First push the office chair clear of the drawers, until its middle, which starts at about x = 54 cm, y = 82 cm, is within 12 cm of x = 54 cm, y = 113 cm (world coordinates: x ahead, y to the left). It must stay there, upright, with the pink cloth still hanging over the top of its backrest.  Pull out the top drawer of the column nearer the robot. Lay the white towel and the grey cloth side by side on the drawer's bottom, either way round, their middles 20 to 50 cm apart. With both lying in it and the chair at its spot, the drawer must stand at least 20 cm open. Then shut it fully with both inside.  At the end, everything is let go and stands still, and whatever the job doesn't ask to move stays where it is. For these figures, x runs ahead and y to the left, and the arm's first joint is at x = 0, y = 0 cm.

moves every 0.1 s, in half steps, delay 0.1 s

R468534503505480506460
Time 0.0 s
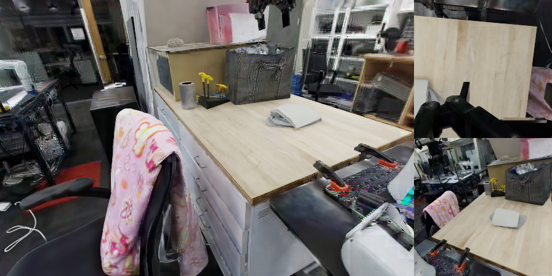C528 R550505413513598482413502451088e616427334

R436570504509460513460
R407602505514444517460
R398620502516436518460
R396624503517432520460
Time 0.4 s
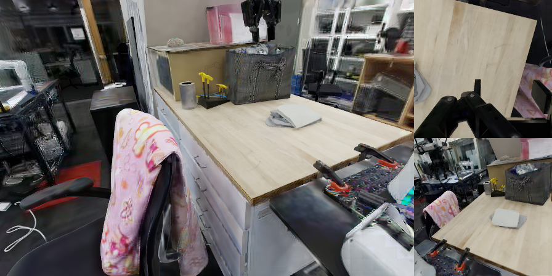C528 R540513414509599488422499437059e615427335

R400620508517430520460
R402618511518430522460
R403616513520430520467
R402616514520430520477
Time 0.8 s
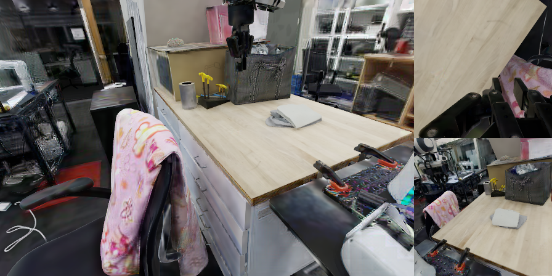C528 R524531414500600498448498415018e610428341

R401616512520430520488
R398616512520430520500
R396616513520430520500
R393616513520428520500
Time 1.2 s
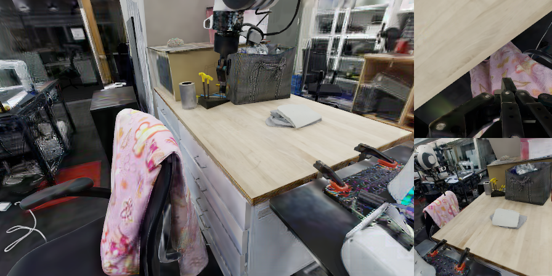C528 R509548415488599505479502402000e602431349

R391618512520428520500
R388616512520430520500
R383614513520430520500
R382600511516444518500
